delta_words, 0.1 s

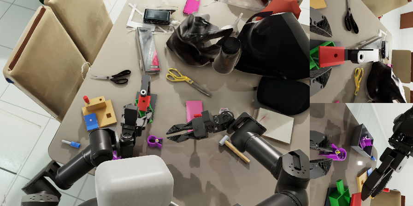R 77 1087 352, -90 42 -9, -10 -1 99, 14. L -52 1044 470, 15 50 85, 98 1 -18, 65. Camera 1164, 1 91 42, 100 -1 0

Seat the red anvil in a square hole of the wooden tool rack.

R right 0 tipaway 0 close 1 L right 14 down 23 away 18 ccw 1 open 1
